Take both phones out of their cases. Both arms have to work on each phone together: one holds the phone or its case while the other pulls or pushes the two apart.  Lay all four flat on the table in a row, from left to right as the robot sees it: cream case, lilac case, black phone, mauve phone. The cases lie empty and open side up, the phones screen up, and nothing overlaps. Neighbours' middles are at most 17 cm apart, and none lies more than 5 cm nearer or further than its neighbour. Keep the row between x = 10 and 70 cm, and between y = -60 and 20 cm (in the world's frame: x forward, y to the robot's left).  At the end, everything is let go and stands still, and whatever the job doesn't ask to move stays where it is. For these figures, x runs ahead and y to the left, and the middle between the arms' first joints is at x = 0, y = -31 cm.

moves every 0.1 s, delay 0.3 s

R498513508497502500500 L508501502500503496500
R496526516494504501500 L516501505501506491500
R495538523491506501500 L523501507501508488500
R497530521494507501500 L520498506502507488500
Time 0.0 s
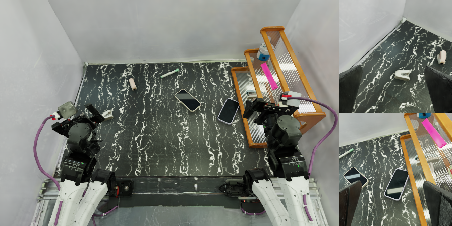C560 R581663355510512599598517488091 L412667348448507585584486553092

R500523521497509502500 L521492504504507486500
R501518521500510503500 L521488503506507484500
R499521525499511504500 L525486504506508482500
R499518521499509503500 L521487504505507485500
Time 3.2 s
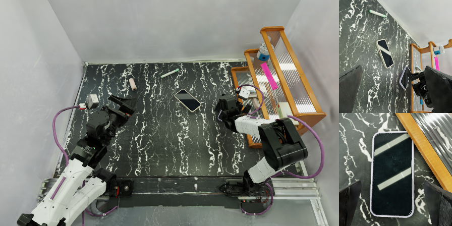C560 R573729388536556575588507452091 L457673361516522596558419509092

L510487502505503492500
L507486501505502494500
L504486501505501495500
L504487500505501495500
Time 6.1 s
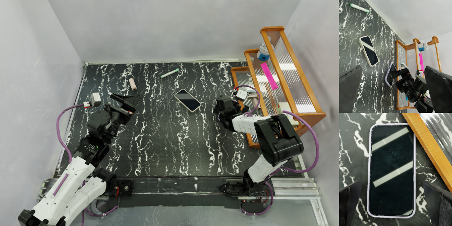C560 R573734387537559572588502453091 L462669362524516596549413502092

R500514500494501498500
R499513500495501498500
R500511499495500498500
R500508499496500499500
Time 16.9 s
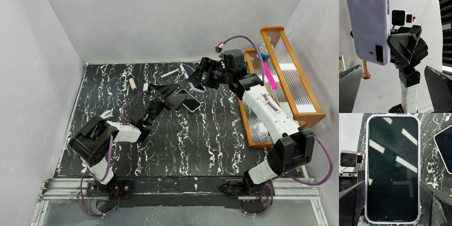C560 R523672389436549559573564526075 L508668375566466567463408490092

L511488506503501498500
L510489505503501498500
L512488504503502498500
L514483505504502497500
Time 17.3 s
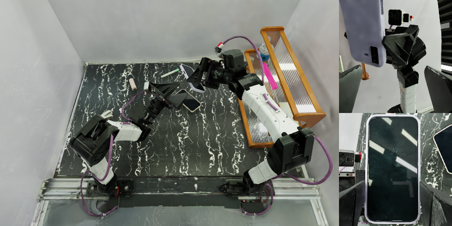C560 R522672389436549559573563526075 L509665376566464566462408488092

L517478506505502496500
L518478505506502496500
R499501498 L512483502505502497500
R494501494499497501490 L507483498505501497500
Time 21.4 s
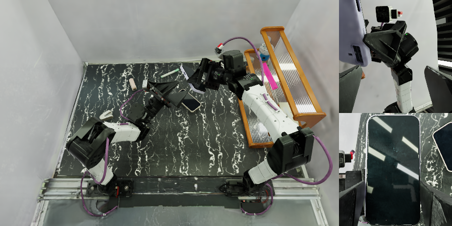C560 R523673389437551559573564524075 L507661374566462565462409485092

R478524479509500492490 L478561509473509532500
R480514485511501493490 L486558508475509527500
R482511489513502493490 L486553506476509525500
R483511493514503493490 L484551505476509523500
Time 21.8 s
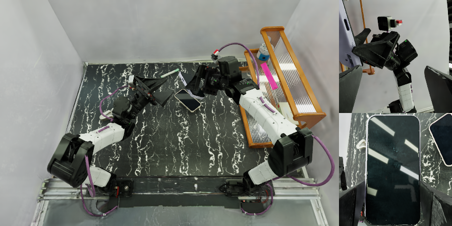C560 R520681384440555557577559524075 L494661375572478566478403492092

R483514493514503493490 L481546504478508522500
R481518489513503493490 L479542502479507521500
R480518490514503493490 L478542500479507522500
R481515492514504494490 L479542498479507521500
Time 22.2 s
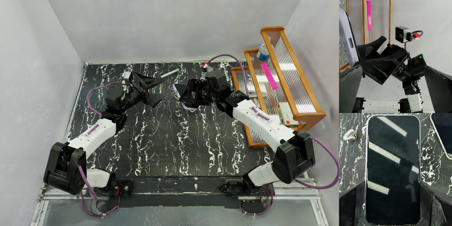C560 R514690376444558559582550529075 L489666378577502563498400505092

R480514492514505494490 L479542497479507521500
R480514493514505494490 L480546496478507521500
R480515494514506494490 L482550497477507520500
R480522493513506493490 L484554496475506520500
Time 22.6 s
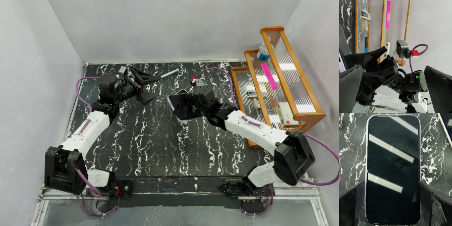C560 R508701369449560561586539533075 L483667379578519560515402511092

R480528493512506491490 L485555494475506520500
R482529493511506491490 L486552493476506519500
R483529492511506491490 L487552493477505521500
R483529492511507492490 L487553493478504522500
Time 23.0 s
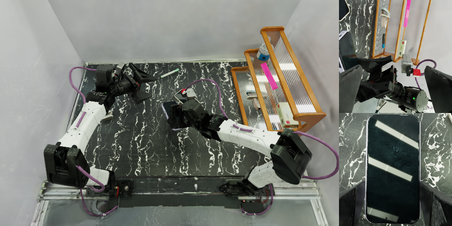C560 R502707362453558567588529537075 L480670381576537554532407518092

R485525494511507493490 L488552492479503521500
R488531497508507492490 L492557490478504523500
R493534500506507491490 L496560489477504526500
R498532505504507492490 L504565487477505528500
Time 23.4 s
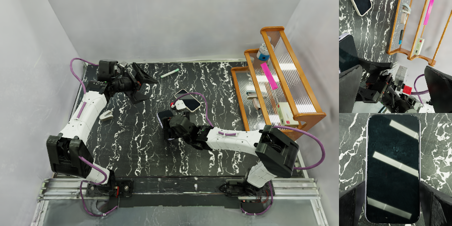C560 R496718356459558570590517539075 L478676382570553547548416524092

R500528506503506493490 L507568485476505530500
R499518507503506496490 L506570483477505532500
R497512508503505498490 L504569484477504533500
R496509508503505498490 L501569483478504533500
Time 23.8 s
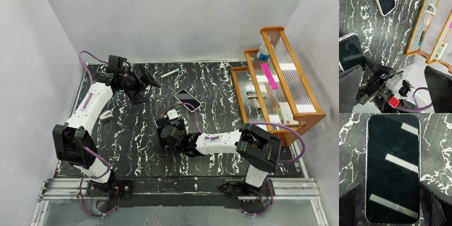C560 R494730353466561571592505539075 L480684382560570539564429529092

R495508507503505499490 L499569482477503533500
R495506507503505499490 L495570478476503531500
R493503508503504500490 L492571475476503530500
R492499508504504501490 L487560475478502525500
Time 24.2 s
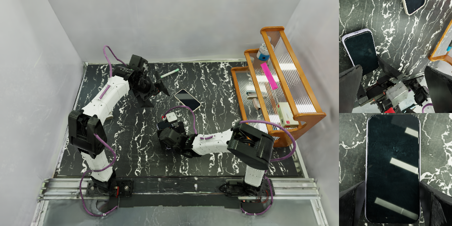C560 R495736353470564571592501538075 L486697382543586527581450531092

R492499508503504501490 L484558472478501521500
R493501507503504500490 L483555472478500518500
R494502507503504500490 L483555471478500516500
R495503506503504500490 L484555470478501516500
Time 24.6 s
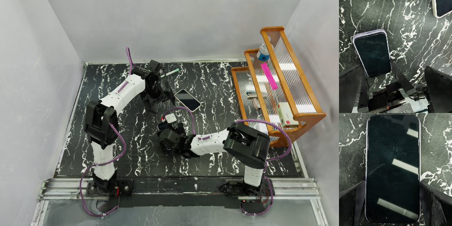C560 R495738354471564571592499538075 L490712380526596515590471531092

R495505506502504499490 L484544471480501514500
R496508505501504498490 L483533472483500512500
R496507505501503499490 L483524474485499510500
R497506504501503499490 L483521476486499510500
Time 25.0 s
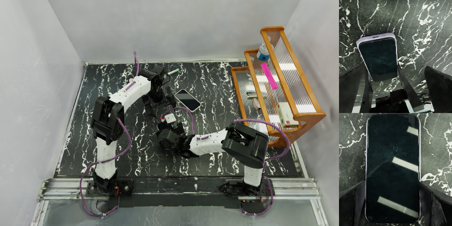C560 R494738354472564572593499538075 L490721378519598506592480533092

R498506504501503499517 L483521476486499509500
R498506504501503499517 L483521476486499509500
R498506504501503499517 L484519477487500509500
R499506503501503498500 L486517479488500508500
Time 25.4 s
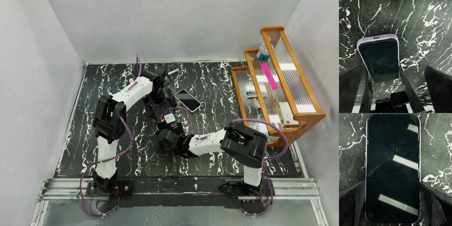C560 R494739354472564572593498537075 L490724377517598504593482533092

R501506502500503498500 L489511483491500506500
R504506500500502498500 L493504488494500503500
R505506498499502497500 L496499494
R503502501499501497500 L499498498
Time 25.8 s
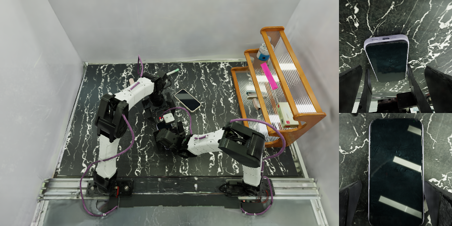C560 R492739356472562573593499537091 L487728374512599497594490534092

R501499504499500497500 L500498501
R500497505498500497500 L501498502
R501497505498499497500 L501498502
R500496505 L501498501
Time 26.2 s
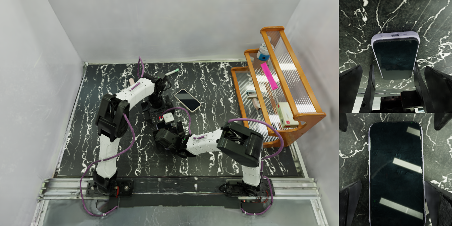C560 R492739356473562574594499535091 L486729371509599492594494534092

R499494506 L501498501
R498492508 L502498501
R497492509 L502498501
R497492508 L502498501
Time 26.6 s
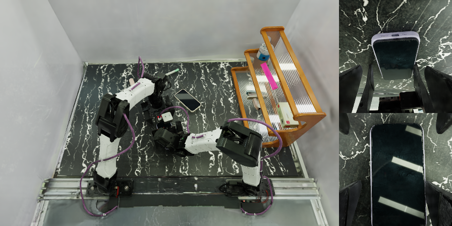C560 R491738357475563574594497534091 L486729371509599492594494534092

R498495506 L501498502
R499497503 L501499502
R500498502 L501499502
R500498502 L501499501
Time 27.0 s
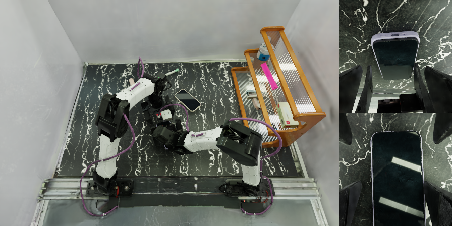C560 R490736359476563574594497533091 L486729371509599492594494534092

R500498502 L501499501
R500498502 L500499502
R500498502
R499498501
R499498500
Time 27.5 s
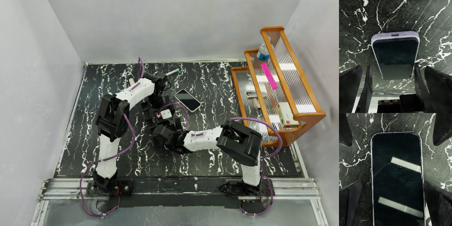C560 R490736359476563574594497534091 L486729371509599492594494534092

R498497499
R499497500
R499497500
R499497500
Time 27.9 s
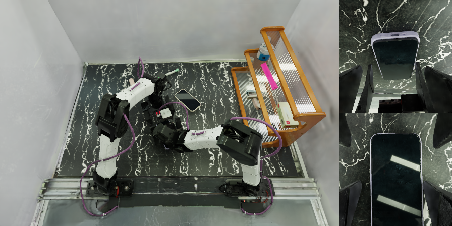C560 R491737359475564572593496536091 L486729371509599492594494534092

R499497500
R499497500
R499497500
R499497500
R499497500
R499497500
R500498500
R500498500
R500498500
R500498500
R500498501
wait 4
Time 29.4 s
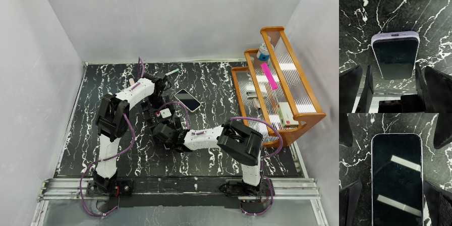C560 R490736359474564572593497536091 L486729371509599492594494534092

R502499501501501501500 L503503500500499501500
R504498502 L505508500499498501500
R506498502 L506513500497497501500
R508499503501502500500 L507517500496496501500
R509502502 L506522500495496502500
R510505502 L505525500494497503500
R510507502 L505527499494498503500
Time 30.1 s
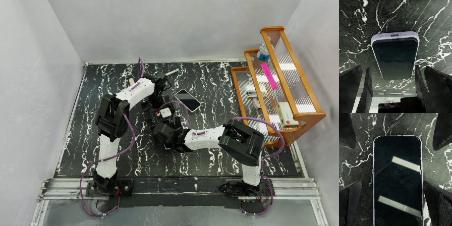C560 R490734360473563573593498536091 L486729371509599492594494534092

R510507502 L505522500495498503500
R509507502 L506519501496498502500
R509507501 L506518502496498502500
R508507501 L506519502496498502500
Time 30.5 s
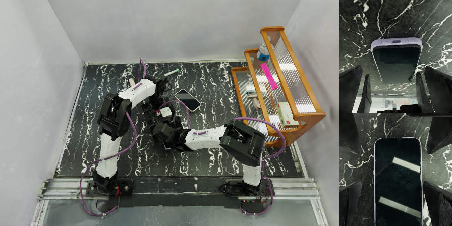C560 R490733360473563573593499536091 L486733371507599489593497535092

R506506500 L506521501496498502500
R503502501 L505518501496498502500
R500500501 L506515501497498502500
L506513501497498501500
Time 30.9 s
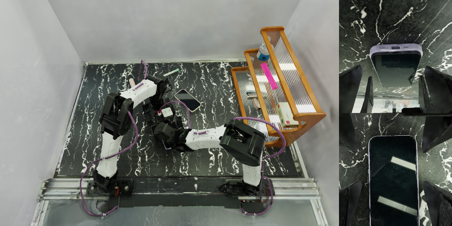C560 R492735360475563573594497535091 L486735371507599488593498535092

L505512501498498501500
L505511501498498501500
L505511501498498501500
L505510500498498501500
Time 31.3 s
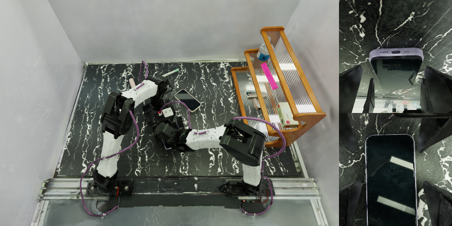C560 R492735360475563573594497534091 L486737372506599487593499536092

L503507500
L502502500
hold
L501498501
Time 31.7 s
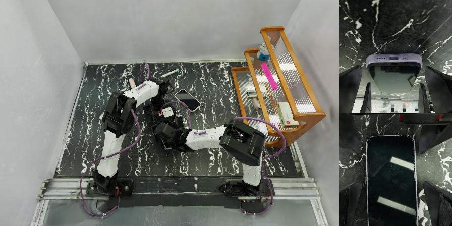C560 R492735360475563574594497534091 L487739372505599485593501537092

hold
hold
hold
R500501499
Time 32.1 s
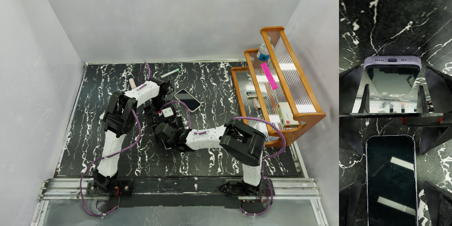C560 R492735360475563574594497534091 L487740372505599485593501538092

R500502499
R500502499
R500502500
hold
hold
hold
hold
hold
R500502499
R500502499
R500502499
R500502499
R500502499
hold
R500502499
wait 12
R501501500
hold
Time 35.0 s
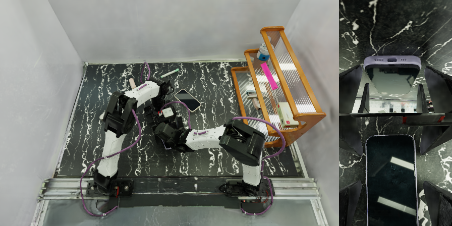C560 R492735360475563574594497534091 L487740372505599485593501538092

hold
hold
hold
hold
R499499500
R498498500
R498498500
R499498501
R499498501
R499498501
R499498500
R499498500
R499498501
hold
hold
hold
R499499500
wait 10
R500500500499500500467 L500500500499500500475
R500500500500500500468 L499500500499500500475
R500500500500500500476 L500500500499500500481
R500501499500500500487 L500500500500500500492
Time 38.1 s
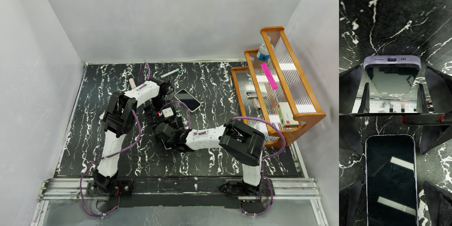C560 R492735360475563574594497534087 L487740372506599485593500538089

R500500500500500500487 L499500500499500501492
R501500501500500500487 L499500500499500501492
hold
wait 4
R500501498 L500502498
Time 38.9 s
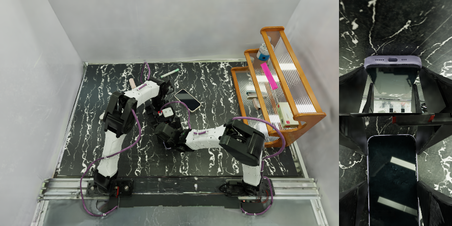C560 R492735360476563574594497534072 L487739372506599485593500538075

R500502498 L500502498
R500502498 L500503498
R501502498 L500502498
R501502498 L500502498
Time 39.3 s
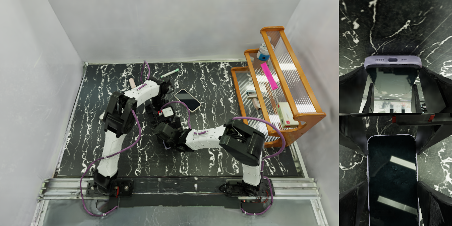C560 R492735361475562574594498533072 L487739372505599486593501537075

R500502498 L500502498
R501502498 L500502498
R501502498 L500502498
R501502499 L500502498
R501501499 L500502499
hold
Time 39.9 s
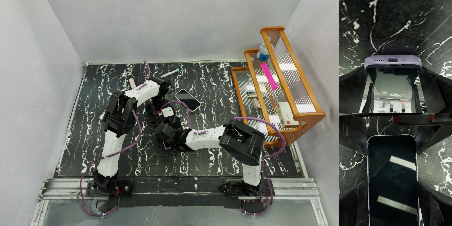C560 R492735361475563574594498533072 L487739372505599485593501537075

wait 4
R501494500500500501490
R501488500501500502490
R500479500502500505490
R500469499503500507490
R500460498505499509490
R500453497506499511490 L498501502
R502452491507498512490 L497502503503501502517
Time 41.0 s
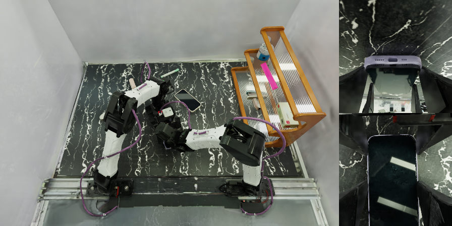C560 R492735360475563573594498534072 L488739371506598484593501537075

R503455486507497512490 L497502503503501501517
R513463488507498511490 L496488507506500500515
R520468492508499511490 L495474512509499497500
R529475504508502511490 L495461516511499499500
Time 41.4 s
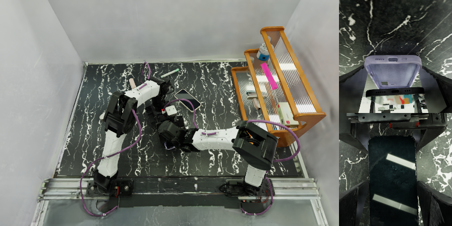C560 R495726358471561574594502535072 L488739371507598483593500538083

R532478514509503511490 L496450518513499500500
R528477522510504512490 L495447519513499502500
R527480526510505512490 L493443520514499503500
R524482524510504511490 L491441519514499504500
